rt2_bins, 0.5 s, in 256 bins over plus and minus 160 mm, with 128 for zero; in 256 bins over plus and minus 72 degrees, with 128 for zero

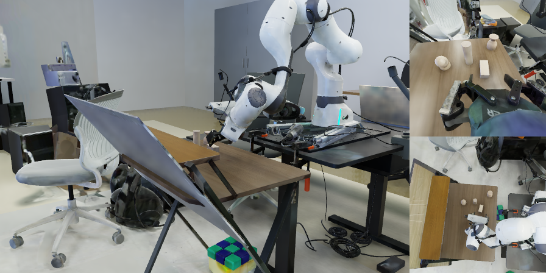R 565 -68 48, -8 -77 -64, -100 9 1, 89. Camera 1327 1075 391, -50 -83 -22, -86 52 0

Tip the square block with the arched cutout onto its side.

0 128 127 129 128 128 128 0
